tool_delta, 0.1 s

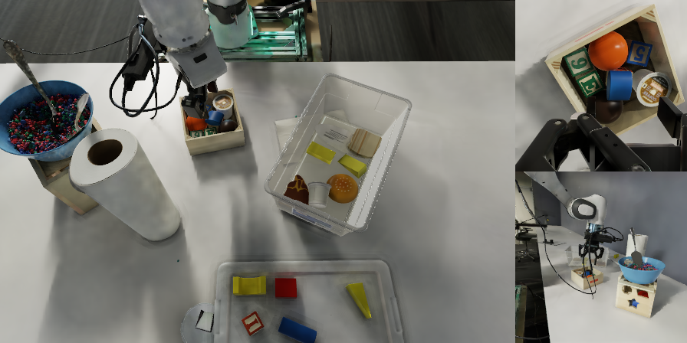R -115 558 474, 4 99 13, 24 -14 96, 64. Camera 670, -1 88 48, 100 1 0

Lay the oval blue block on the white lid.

R500501508500500502488
